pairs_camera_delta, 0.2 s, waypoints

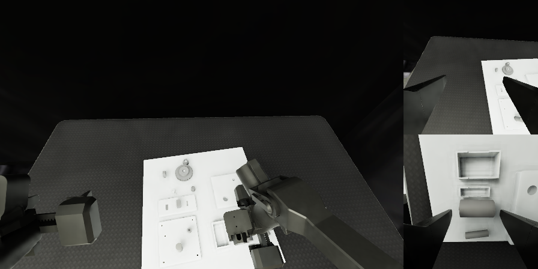R 126 259 498, -11 63 77, -15 -78 61, 74. L -247 112 316, -9 -18 98, 100 -6 8, 86. Camera 602, 3 -62 -79

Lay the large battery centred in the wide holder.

R: position x=+0 y=+4 z=+7 rotation rx=+0.4 ry=-0.1 rz=-0.1 grip=+1 | L: position x=+0 y=+0 z=+0 rotation rx=+0.1 ry=+0.0 rz=+0.0
